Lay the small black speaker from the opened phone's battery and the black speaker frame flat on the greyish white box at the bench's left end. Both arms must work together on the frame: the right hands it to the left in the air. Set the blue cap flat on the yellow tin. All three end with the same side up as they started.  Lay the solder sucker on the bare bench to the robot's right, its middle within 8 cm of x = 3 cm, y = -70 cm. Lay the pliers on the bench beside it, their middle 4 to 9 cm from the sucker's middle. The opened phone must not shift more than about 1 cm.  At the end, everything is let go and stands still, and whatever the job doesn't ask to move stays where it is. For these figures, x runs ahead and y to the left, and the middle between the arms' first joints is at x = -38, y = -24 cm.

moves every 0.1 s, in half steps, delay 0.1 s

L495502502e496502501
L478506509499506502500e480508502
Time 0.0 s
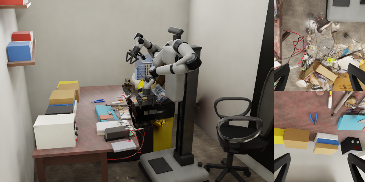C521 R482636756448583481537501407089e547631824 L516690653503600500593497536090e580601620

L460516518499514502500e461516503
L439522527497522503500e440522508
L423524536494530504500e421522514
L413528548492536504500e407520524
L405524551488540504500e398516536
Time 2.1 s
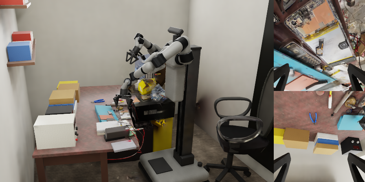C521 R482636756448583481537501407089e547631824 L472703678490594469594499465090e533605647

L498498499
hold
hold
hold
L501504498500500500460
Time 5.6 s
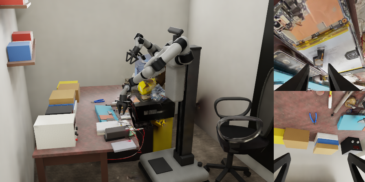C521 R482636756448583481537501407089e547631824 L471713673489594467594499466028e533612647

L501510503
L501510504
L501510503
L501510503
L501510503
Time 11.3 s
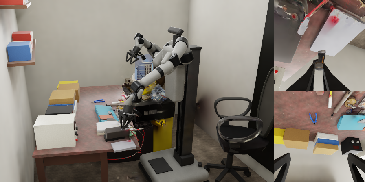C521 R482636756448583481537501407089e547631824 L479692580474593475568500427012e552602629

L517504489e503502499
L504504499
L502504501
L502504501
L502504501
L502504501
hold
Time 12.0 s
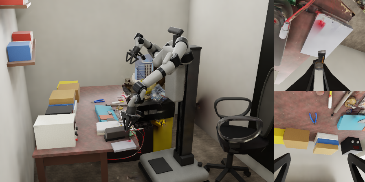C521 R482636756448583481537501407089e547631824 L482693577475594476569499428012e553602629

hold
hold
hold
L498522493
L497546490500496500490
L492560497
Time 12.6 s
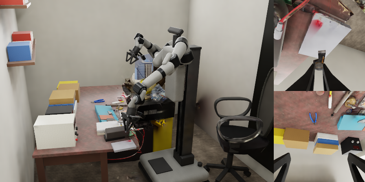C521 R482636756448583481537501407089e547631824 L483695575476594475570499428012e551604629

L487556506
L487544506502498501490
L492526504
L494522504
L495520502
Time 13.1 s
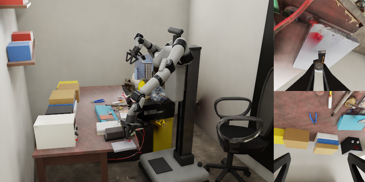C521 R482636756448583481537501407089e547631824 L482705574477594474571498430012e545612632

L496522505
L497522508
L495516507
L496512505
L499512504
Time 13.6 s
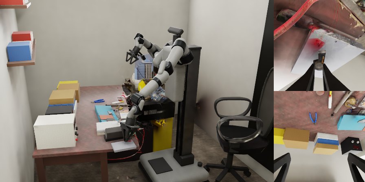C521 R482636756448583481537501407089e547631824 L481709574476594474571499430012e543616633

L499512504
L498512506
L498510506
L496506505
L497502503
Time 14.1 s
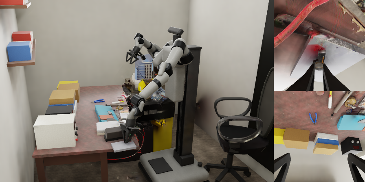C521 R482636756448583481537501407089e547631824 L482711574477594474571498430012e542617634

L496500505
L496500505
L497500503
hold
hold
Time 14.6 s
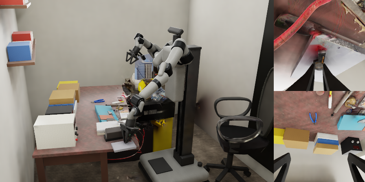C521 R482636756448583481537501407089e547631824 L481712574476594475571499430012e542617634

hold
hold
L499502502500500500514
L499500502500500500512
L500500500502500501510
hold
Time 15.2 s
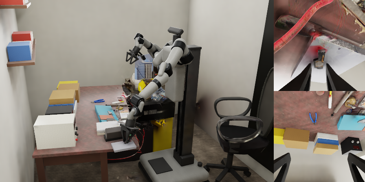C521 R482636756448583481537501407089e547631824 L481712575476594475571499430022e542618634

hold
hold
L496476494
L489456488
L490422492
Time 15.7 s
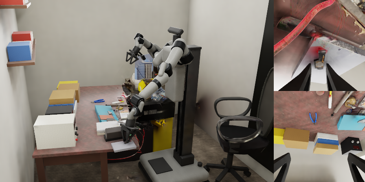C521 R482636756448583481537501407089e547631824 L481711575477594477571500429022e543616633

L499402491
L500398494
L493402491495498507500e545430480
L498446495e531460484
L502482494
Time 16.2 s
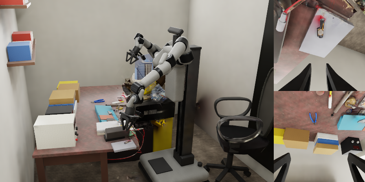C521 R482636756448583481537501407089e547631824 L481691575476594476571501429022e546603633

L506502496
hold
hold
L501498496
hold
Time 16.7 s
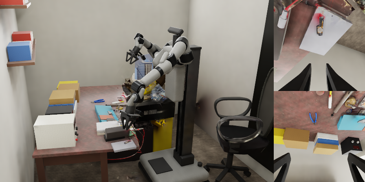C521 R482636756448583481537501407089e547631824 L481691575476594476571500429022e548602632

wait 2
Re500500500
R495500502498502499500e498500499
R489502502496504499500e496502501
R483502505495506496500e494502500
R479500505493508495500e492504499
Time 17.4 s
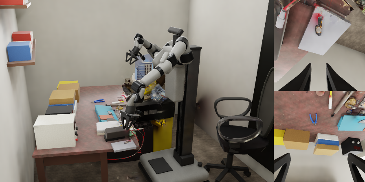C521 R481637756449584481536500407089e546631824 L481691575476594475571499429022e548602632

R472498507491510497500e490504499
R464498511489512496500e488506498
R462498510487514493500e485506499
R459500509486514493500e484506498
R457502508486514493500e482506498
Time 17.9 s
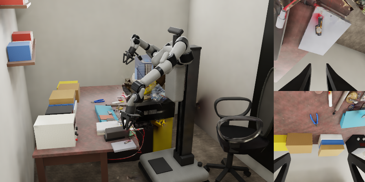C521 R474638758452585478527491404089e543632824 L481691575476594475571499429022e548602632

R454504509484516492500e480508497
R451504506484516492500e478508496
R450504503482516491500e476506496
R449508501482516490500e474506495
R449510499482516490500e471506492
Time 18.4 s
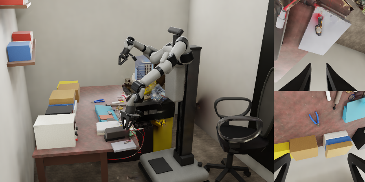C521 R463642759457586474513477404089e538634823 L481691575476594475571499429022e548602632

R449514495485516488500e469506491
R448514490485514488500e467504491
R450516484485514488500e468504489
R452516479485514488500e468504489
R457520472485512488500e467502486
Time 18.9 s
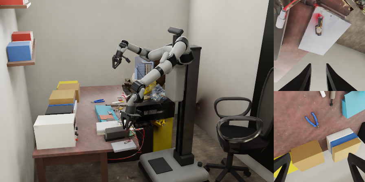C521 R451649757465588468497465406089e530635821 L481691575476594475571499429022e548602632

R459522466487510489500e465500485
R463524461489508488500e464498483
R469526455492506487500e462494480
R473524450493506489500e464492481
R479526446495504490500e465490479
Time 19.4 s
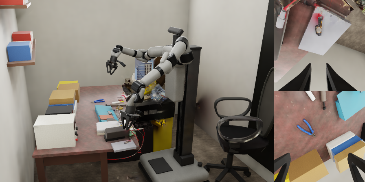C521 R444658747476590464485459410089e522635817 L481691575476594475571499429022e548602632

R484528443497504490500e466490477
R489530441501502492500e466488477
R496528439503500492500e466484475
R502528441505498493500e468482476
R506528443506498496500e471480475
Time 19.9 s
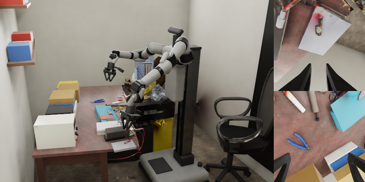C521 R443669733485593465480463409089e513632811 L481691575476594475571499429022e548602632

R509530444507496498500e473478475
R514532448509494499500e473476475
R518530455511494500500e475476476
R518528460512494502500e478474477
R521528465511494504500e480474478
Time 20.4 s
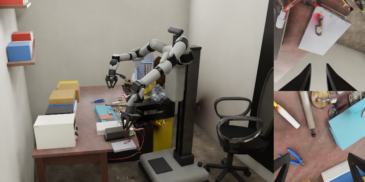C521 R449680721491596474484473405089e507627805 L481691575476594475571499429022e548602632

R523530470513494505500e482474479
R521528478513492505500e484474479
R519526481513492507500e486474480
R517524489513494507500e488474481
R517522493513492507500e491476484
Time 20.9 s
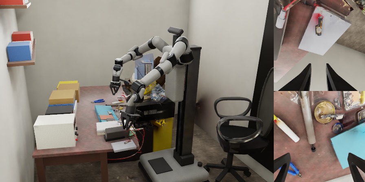C521 R457690715490599486491485402089e503621800 L481691575476594475571499429022e548602632

R514520496512492508500e493478485
R511518500512494508500e492480487
R512518502510494508500e494482487
R508514503508496507500e495484490
R505510504506496506500e497486490
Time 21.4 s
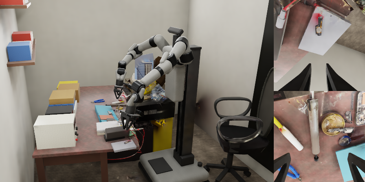C521 R462696716486599496498496400089e502616797 L481691575476594475571499429022e548602632

R501506503504496506500e496488492
R499504502503498503500e498492493
R496502499e498496495
R496500499e497498497
hold
